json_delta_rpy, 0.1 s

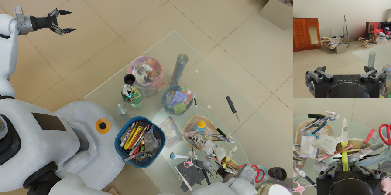R 523 -582 30, 24 4 -97, 19 -98 0, 17. L 418 442 181, 89 -37 -26, -39 -92 0, 102. Camera 291 -295 1016, 18 22 -96, 77 -63 0

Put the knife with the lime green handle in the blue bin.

{"right": {"position": {"x": -10.0, "y": -4.6, "z": 4.5}, "rotation": {"roll": -0.3, "pitch": 1.4, "yaw": 0.1}, "grip": 0.02}}
